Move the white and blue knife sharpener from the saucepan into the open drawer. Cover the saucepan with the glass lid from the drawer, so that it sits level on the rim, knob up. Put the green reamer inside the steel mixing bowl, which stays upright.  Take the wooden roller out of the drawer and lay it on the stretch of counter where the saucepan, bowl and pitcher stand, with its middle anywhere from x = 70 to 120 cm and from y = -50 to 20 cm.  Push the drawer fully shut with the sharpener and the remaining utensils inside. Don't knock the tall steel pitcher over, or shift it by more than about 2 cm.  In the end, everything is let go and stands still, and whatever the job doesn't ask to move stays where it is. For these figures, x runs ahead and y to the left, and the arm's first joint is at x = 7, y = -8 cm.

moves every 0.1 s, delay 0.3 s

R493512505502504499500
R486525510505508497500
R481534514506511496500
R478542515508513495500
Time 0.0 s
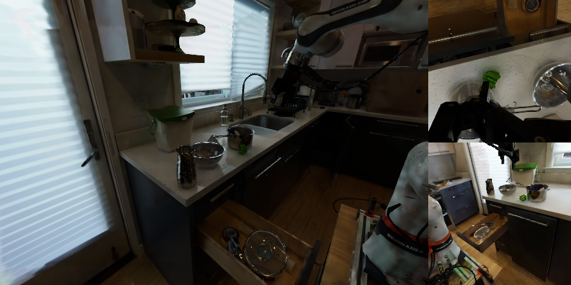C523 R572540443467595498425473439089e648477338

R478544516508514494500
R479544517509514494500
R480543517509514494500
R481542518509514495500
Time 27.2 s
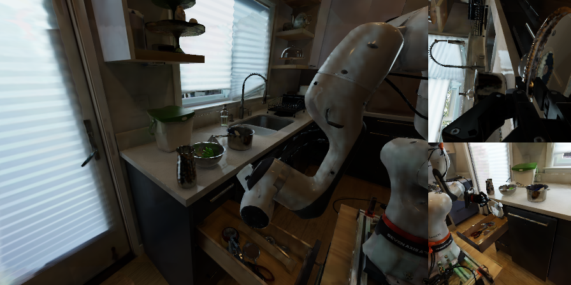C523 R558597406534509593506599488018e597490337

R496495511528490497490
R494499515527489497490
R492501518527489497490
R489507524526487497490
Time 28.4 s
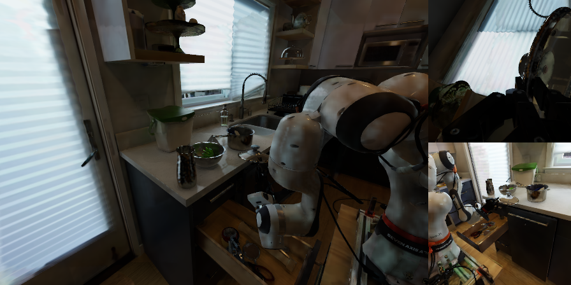C523 R550598426494441581492581558018e567526334

R478516505507497499490
R480514505506498499490
R485513505505499499490
R490513505505501498490
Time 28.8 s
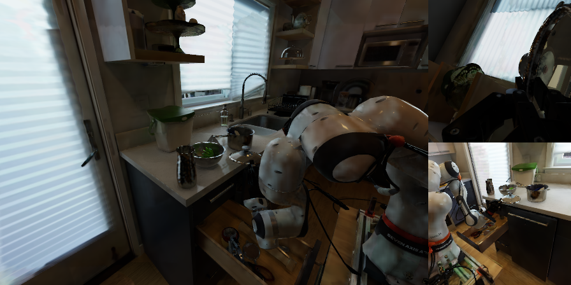C523 R544602428488435576488576563018e563537334

R494514505504501498490
R496515505503502497490
R497515505503502497490
R499513505502503497490
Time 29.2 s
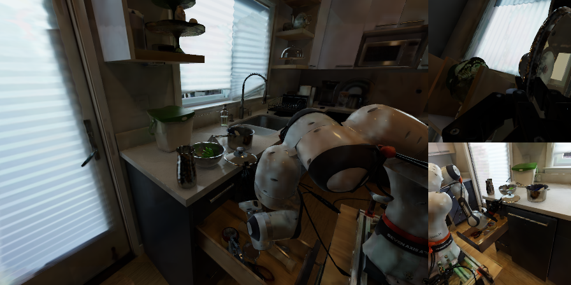C523 R539604429487433573484574565018e562542334

R501512506502503497490
R502512506502503497490
R503510506502504497490
R504509505502504497490
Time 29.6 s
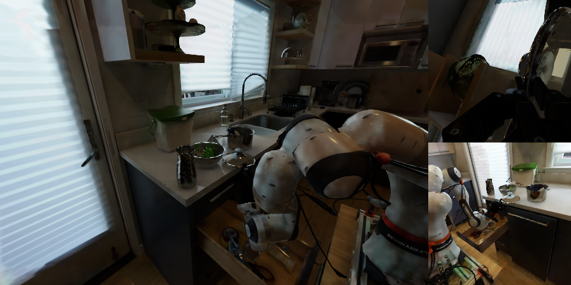C523 R537607429486432572484574566018e561545335

R504507505502504497490
R505506504501504497490
R505506504501504497514
R505506504501504497514
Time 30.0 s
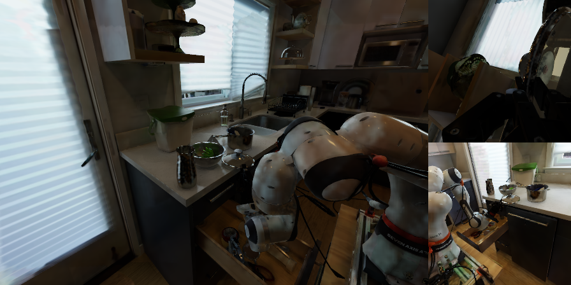C523 R537608429486432572483573566018e561546335

R504506504501503497514
R503507503500502498507
R502508501
R500507500
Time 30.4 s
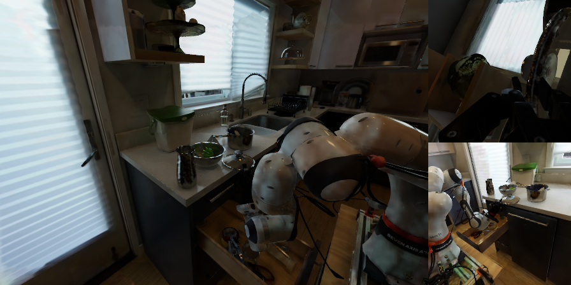C523 R537607430487431571486572568032e561547335

R499505499
R499503499
R499502499
hold
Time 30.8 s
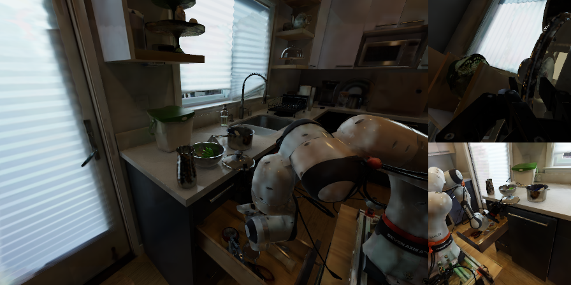C523 R538609431486431571487572568032e560548336

hold
hold
hold
hold
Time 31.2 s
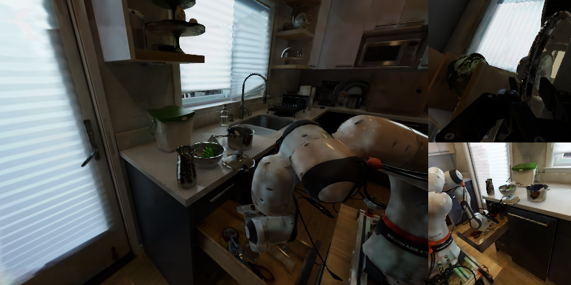C523 R538609430486431571487573567032e560549336

hold
R503506488
R505513475
R507515469
R511506460499501501500
R514495454499502502500
R514476456493503506500
R515459460486504510500
R515444467480505514500
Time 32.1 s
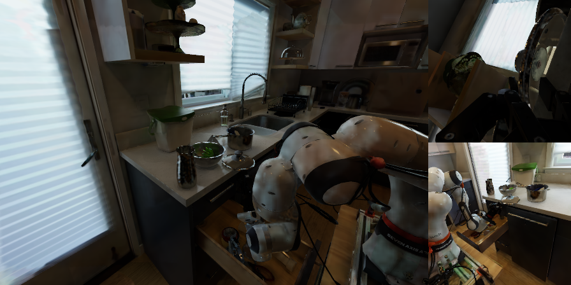C523 R538614420486434574487575564032e561545332

R517436474475506516500
R520437482473506517500
R522440487472506516500
R524448495471505515505
